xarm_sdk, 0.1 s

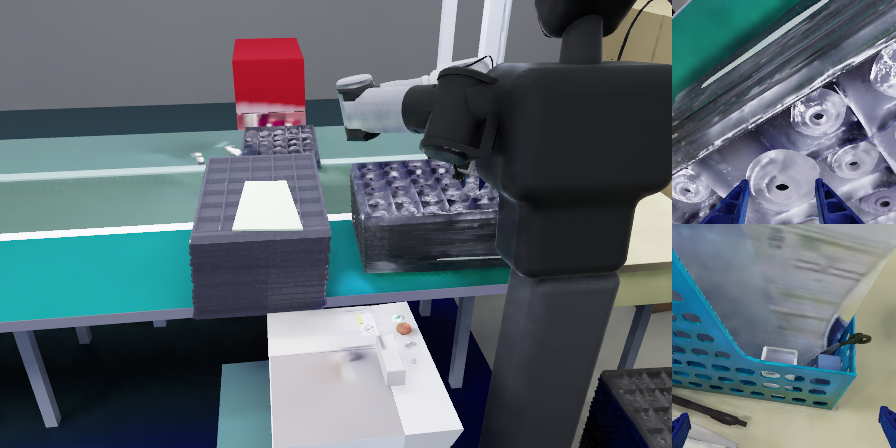R 444 -334 235, 79 19 -58, 26 -97 4, 103. L 264 67 230, 17 -11 -98, 59 81 1, 39. Camera -939 559 813, 87 -11 -48, -13 -99 0
right.set_servo_cartesian([443.7, -334.1, 235.4, 176.0, -54.3, 18.0])
right.set_gripper_position(850)
left.set_servo_cartesian([264.2, 67.4, 230.4, 179.4, 11.4, 143.8])
left.set_gripper_position(321)

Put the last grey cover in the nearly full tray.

left.set_servo_cartesian([269.9, 41.0, 229.4, 178.7, 13.9, 142.6])
left.set_gripper_position(210)
